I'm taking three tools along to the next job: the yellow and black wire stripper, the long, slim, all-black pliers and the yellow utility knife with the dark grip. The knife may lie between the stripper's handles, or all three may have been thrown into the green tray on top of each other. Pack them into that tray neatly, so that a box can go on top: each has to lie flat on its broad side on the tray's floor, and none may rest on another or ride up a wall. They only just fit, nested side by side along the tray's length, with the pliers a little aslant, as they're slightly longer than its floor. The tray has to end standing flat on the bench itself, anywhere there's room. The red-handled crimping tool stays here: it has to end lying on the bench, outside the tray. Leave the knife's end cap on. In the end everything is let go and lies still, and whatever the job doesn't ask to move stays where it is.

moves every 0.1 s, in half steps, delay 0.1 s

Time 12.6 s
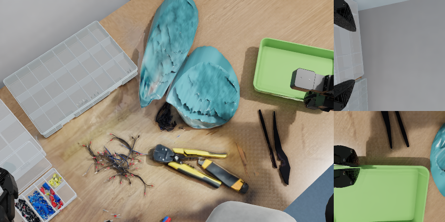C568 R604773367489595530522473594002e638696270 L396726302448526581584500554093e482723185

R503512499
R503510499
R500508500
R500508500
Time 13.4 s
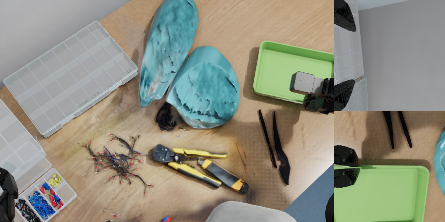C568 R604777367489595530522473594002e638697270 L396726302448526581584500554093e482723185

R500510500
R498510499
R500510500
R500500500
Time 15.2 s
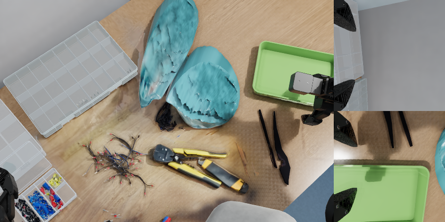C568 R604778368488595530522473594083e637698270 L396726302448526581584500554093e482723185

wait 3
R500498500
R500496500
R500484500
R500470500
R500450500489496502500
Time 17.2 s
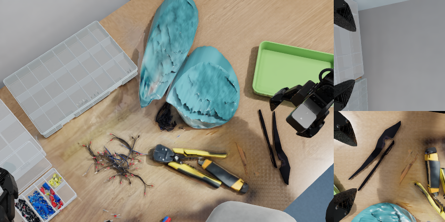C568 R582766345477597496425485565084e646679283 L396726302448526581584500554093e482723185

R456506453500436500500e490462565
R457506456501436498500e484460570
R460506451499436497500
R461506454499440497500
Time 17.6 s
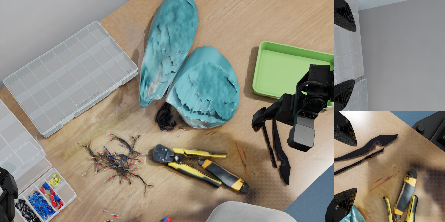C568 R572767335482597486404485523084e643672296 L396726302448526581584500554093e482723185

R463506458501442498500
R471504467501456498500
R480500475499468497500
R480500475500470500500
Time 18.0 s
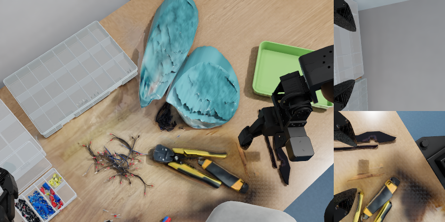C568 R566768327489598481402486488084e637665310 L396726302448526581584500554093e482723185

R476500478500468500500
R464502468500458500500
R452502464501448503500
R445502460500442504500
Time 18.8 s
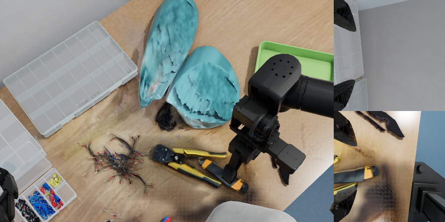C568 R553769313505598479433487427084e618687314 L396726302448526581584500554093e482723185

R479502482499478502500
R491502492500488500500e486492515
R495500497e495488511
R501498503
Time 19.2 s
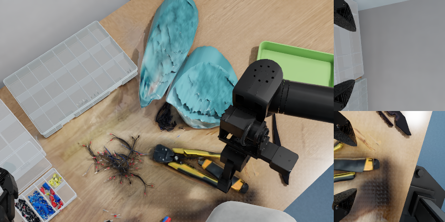C568 R549770310507598480444487418084e613689317 L396726302448526581584500554093e482723185

hold
hold
R499506497511502505470
R499510497522504509470
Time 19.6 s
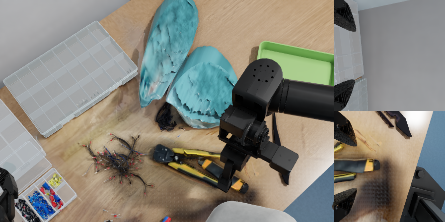C568 R549770310507598482444489418081e613689317 L396726302448526581584500554093e482723185

R503504492513502506476
R503504492513502506491
R498508499523504508500
R501506491515500507500
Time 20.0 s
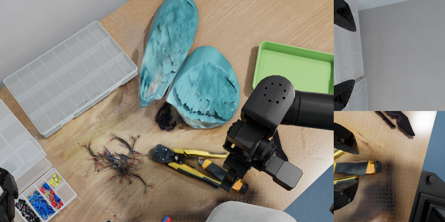C568 R549772311501600496442498419055e619688313 L396726302448526581584500554093e482723185

R501506491
R502510501
R500512500
R498512499
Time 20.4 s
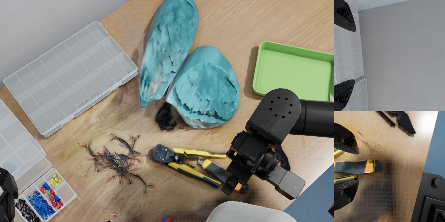C568 R549773310499600500442500419055e622689310 L396726302448526581584500554093e482723185

R498514499
R499514497
R502510497
R502510497
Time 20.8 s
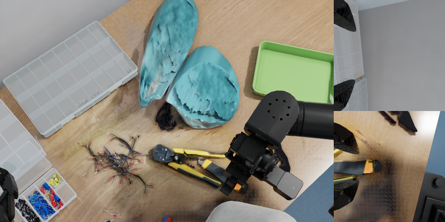C568 R548776310499600500442500419055e621690310 L396726302448526581584500554093e482723185

R501512498
R501514498
R502514497
R500514496
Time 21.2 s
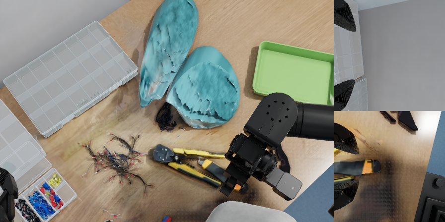C568 R549778310499600500442500419055e621691309 L396726302448526581584500554093e482723185

R500514496
R502510497
R502510497
R501512498
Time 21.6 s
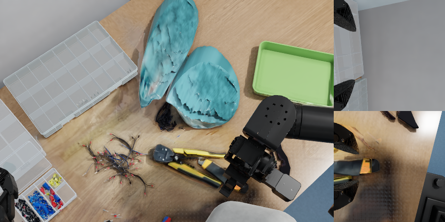C568 R549780310499600500442500419055e620692309 L396726302448526581584500554093e482723185

R499510497
R502506497
R502502497
hold
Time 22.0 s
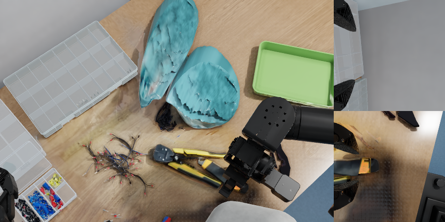C568 R549781310499600500442500419055e620693308 L396726302448526581584500554093e482723185

hold
hold
R500500500498500499460
R500500500500500500460
R497500501500502500460
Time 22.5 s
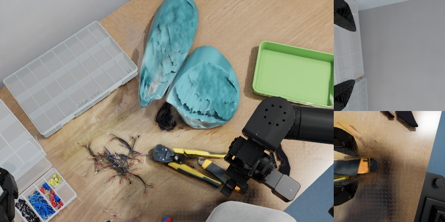C568 R549781309500600500442499418039e620693308 L396726302448526581584500554093e482723185

R498500499500502500469
R498500499500500500468
R500500500500500500468
hold
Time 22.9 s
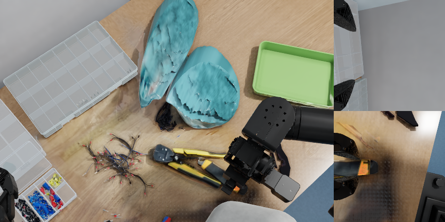C568 R549781309499600500442499419032e620692308 L396726302448526581584500554093e482723185

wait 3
R500486500
R500472500
R498434503
R497402505
R503394528502514501490
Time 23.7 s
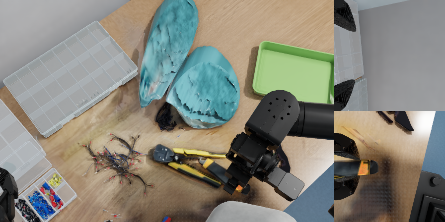C568 R549772308500600498441499419032e622688310 L396726302448526581584500554093e482723185

R512400545501528503490
R526442571500546504490
R533482583497560505490
R542500586499562502490
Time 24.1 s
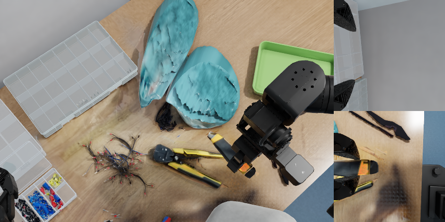C568 R551756318496600497422495437032e629670315 L396726302448526581584500554093e482723185

R541502581499558502490
R541502573498554503490
R545502574500552500490
R555504578499558497490e492444497
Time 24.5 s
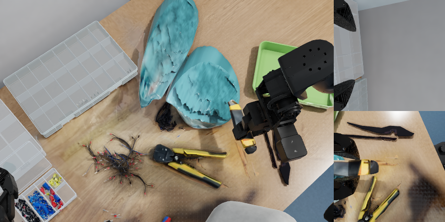C568 R557756335490599498403489477032e629642320 L396726302448526581584500554093e482723185

R543504584500564504490e506478490
R540500594501564506490
R541498592501564506490
R539498591504566505490
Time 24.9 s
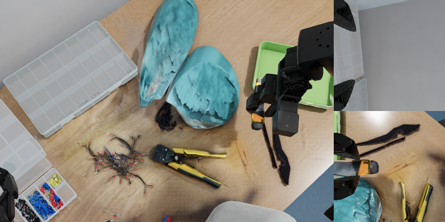C568 R566757352487599502404487523032e629635319 L396726302448526581584500554093e482723185

R539498591504566505490
R536498589506564506490
R536500589506564506490
R534500588506564506490
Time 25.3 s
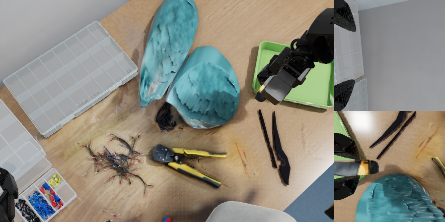C568 R574757370487598512426482565032e630637318 L396726302448526581584500554093e482723185

R535498591507564504490
R529494589507564504490
R527494588508564505490
R524496589508562505490
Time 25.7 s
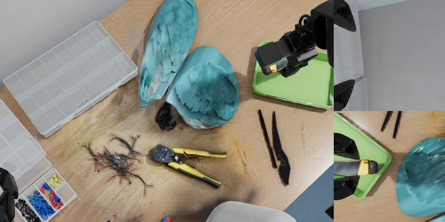C568 R582757388493598521465478591032e631649318 L396726302448526581584500554093e482723185

R526498590510562504490
R513526572508550505490
R505552555507536504490
R506558525501522503490
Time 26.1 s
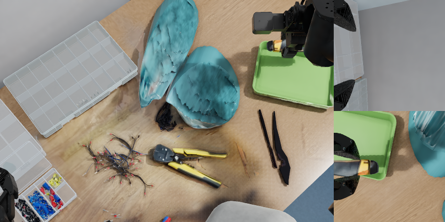C568 R588761404501596528503472596032e626670318 L396726302448526581584500554093e482723185

R500546512499508502490
R502520508
R502506504
R501498506
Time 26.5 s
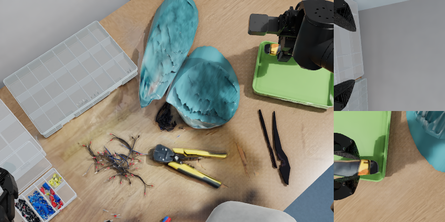C568 R588769406502596527509473596032e621678318 L396726302448526581584500554093e482723185

R502498504
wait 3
R500502500
R498508499503498499490
R497510498
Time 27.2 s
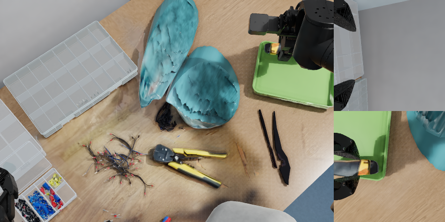C568 R589769407503596528509472596032e621678318 L396726302448526581584500554093e482723185

R496512495
R497512498
R501514498
R501514498
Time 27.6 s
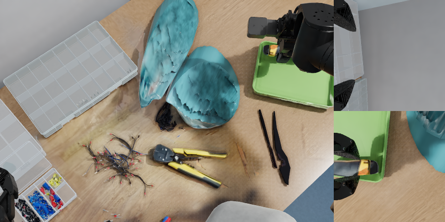C568 R588772406502596529509471595032e621679318 L396726302448526581584500554093e482723185

R501514498
R500512500
R500510500
R499512502
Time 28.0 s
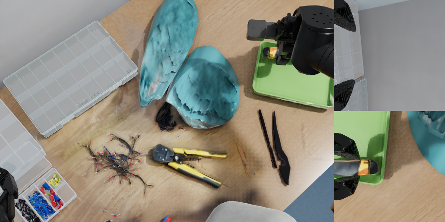C568 R588774406502596528509471595032e620681318 L396726302448526581584500554093e482723185

R500514500
R500514500
R500512500
R500510500
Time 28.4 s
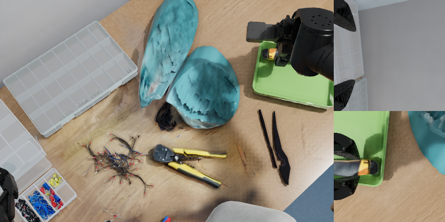C568 R588777406502596528509471595032e619682317 L396726302448526581584500554093e482723185

R500510500
R499512502
R500510500
R500506500490500501490
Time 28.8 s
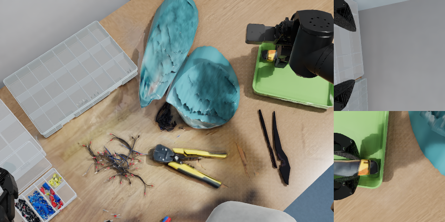C568 R588779406502596528509471595032e618683318 L396726302448526581584500554093e482723185

R500504500483500501490
R500502504482500503490
R500502504480500502490
R502500504488502500490
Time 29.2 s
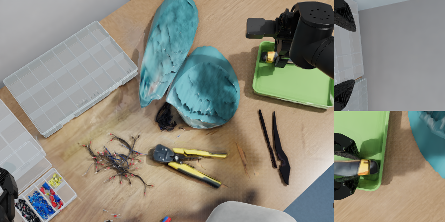C568 R588780406501599516508484598032e613683320 L396726302448526581584500554093e482723185

R498498503
hold
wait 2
R498500496500500500514
R499500494500500500507
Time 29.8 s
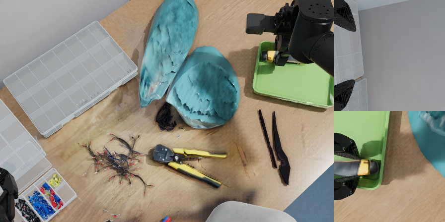C568 R588780406501599513508487599033e610683322 L396726302448526581584500554093e482723185

R499498497500500500505
R501496498
R500484500
R501472498
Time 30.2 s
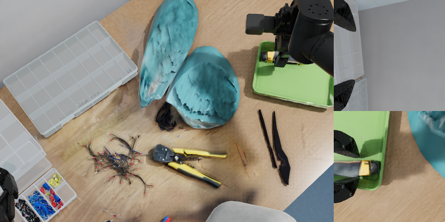C568 R588779406502599513508486599039e610683322 L396726302448526581584500554093e482723185

R499454497486500503500
R499442494473500504500
R499446487486484500500
R494464465497468501500
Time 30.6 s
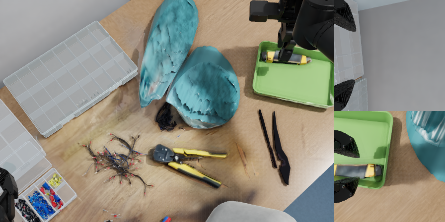C568 R588769404500600502506498600039e611678324 L396726302448526581584500554093e482723185

R495490430498450499500
R494504416498440499500
R496512405497436498500
R498512406499436497500
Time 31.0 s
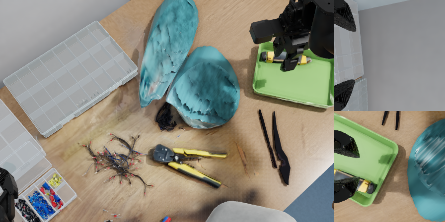C568 R586767391498600502469498595039e624669320 L396726302448526581584500554093e482723185

R496512405499436497500
R497512401498436496500
R498512402498436496500
R500512403498436496500
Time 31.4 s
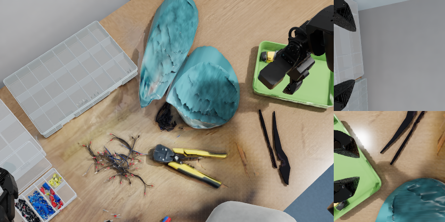C568 R583768373498600502429497570039e632656317 L396726302448526581584500554093e482723185

R499512405497436498500
R497510404497436498500
R495510407499436497500
R493510406498436499500
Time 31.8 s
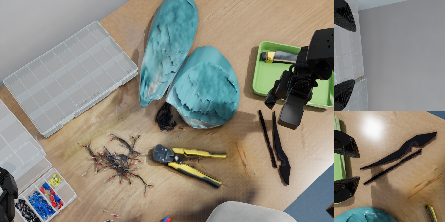C568 R582769355499600502405499530039e633646317 L396726302448526581584500554093e482723185

R494508416497446498500
R496506429497454498500
R494504446497466501500
R497504460498478499500
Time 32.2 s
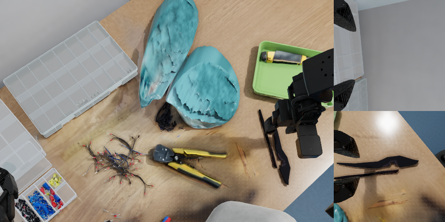C568 R581771340499600500400500492039e633642317 L396726302448526581584500554093e482723185

R500502478500488500500
R501502487e495492504
R503500495
hold
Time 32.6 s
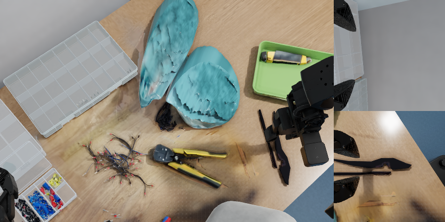C568 R581771337500600500401500485039e633641317 L396726302448526581584500554093e482723185

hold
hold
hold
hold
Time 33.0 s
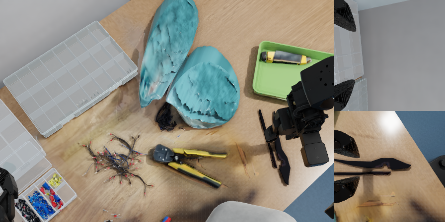C568 R581771336500600500401500484039e632641317 L396726302448526581584500554093e482723185

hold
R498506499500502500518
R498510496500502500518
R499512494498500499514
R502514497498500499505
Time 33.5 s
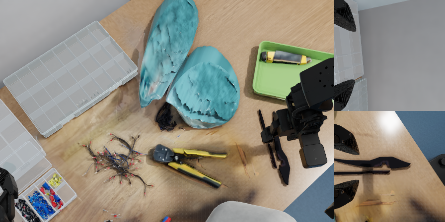C568 R580772336499600500401499485054e632642317 L396726302448526581584500554093e482723185

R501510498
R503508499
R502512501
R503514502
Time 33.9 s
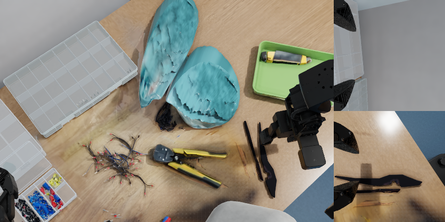C568 R580774335499600499401499485057e633645317 L396726302448526581584500554093e482723185

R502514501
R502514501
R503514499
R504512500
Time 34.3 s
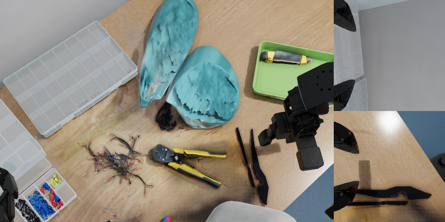C568 R580777335499600499401499485057e633648317 L396726302448526581584500554093e482723185

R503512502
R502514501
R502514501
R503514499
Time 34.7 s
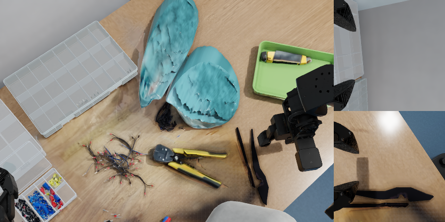C568 R580779335499600499401499485057e633650317 L396726302448526581584500554093e482723185

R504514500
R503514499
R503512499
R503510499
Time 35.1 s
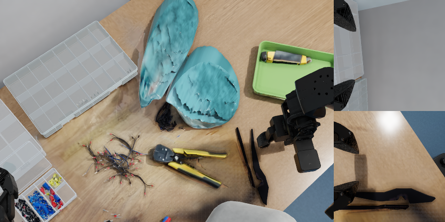C568 R580782335499600499401499485057e633653316 L396726302448526581584500554093e482723185

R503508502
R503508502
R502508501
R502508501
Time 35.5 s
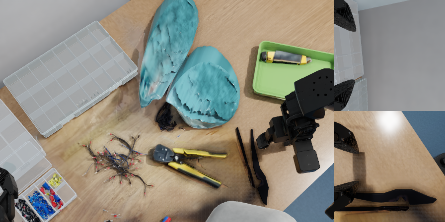C568 R580783335499600499401499486057e633655316 L396726302448526581584500554093e482723185

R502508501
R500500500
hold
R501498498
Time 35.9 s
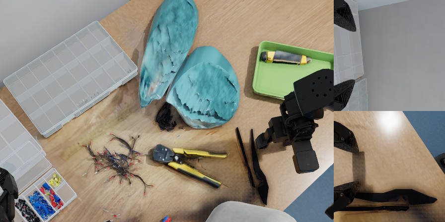C568 R580783335499600499401499485058e633655316 L396726302448526581584500554093e482723185

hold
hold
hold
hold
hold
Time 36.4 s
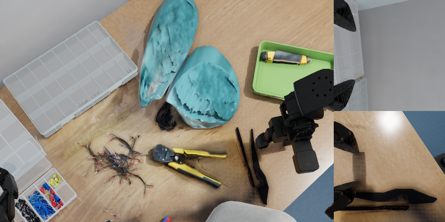C568 R580783335499600500401499485057e633655316 L396726302448526581584500554093e482723185

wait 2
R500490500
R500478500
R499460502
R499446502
